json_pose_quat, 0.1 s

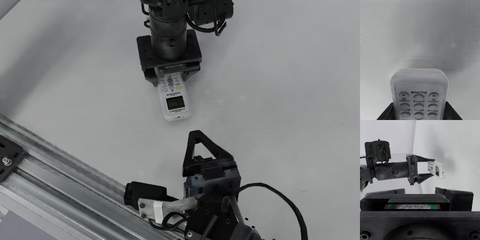R 124 12 157, 72 64 -26, -22 -15 -96, 52. L 274 145 58, -1 0 -100, 64 -76 -1, 49. Camera -101 -81 703, 42 23 -88, 49 -87 1
{"right": {"position": [0.124, 0.012, 0.157], "rotation": [0.558, -0.719, 0.339, -0.237], "gripper": 0.052}, "left": {"position": [0.274, 0.145, 0.058], "rotation": [0.002, -0.939, -0.343, 0.007], "gripper": 0.049}}

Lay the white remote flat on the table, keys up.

{"right": {"position": [0.122, 0.006, 0.140], "rotation": [0.518, -0.744, 0.341, -0.249]}, "left": {"position": [0.280, 0.142, 0.033], "rotation": [0.005, -0.941, -0.337, 0.007], "gripper": 0.036}}
